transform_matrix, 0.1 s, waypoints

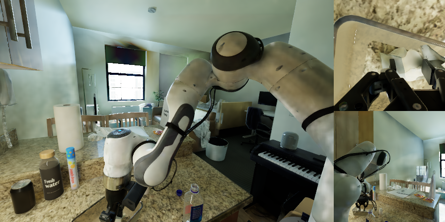R 424 414 47, 5 5 -100, -71 70 0, 45. Camera -10 465 540, 85 -49 -19, -49 -87 3
matrix: -0.699 -0.713 0.053 0.424 -0.711 0.701 0.051 0.414 -0.073 -0.002 -0.997 0.047; gripper: 0.045

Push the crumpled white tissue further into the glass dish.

matrix: -0.711 -0.700 0.060 0.434 -0.698 0.714 0.060 0.391 -0.085 0.000 -0.996 0.113; gripper: 0.062
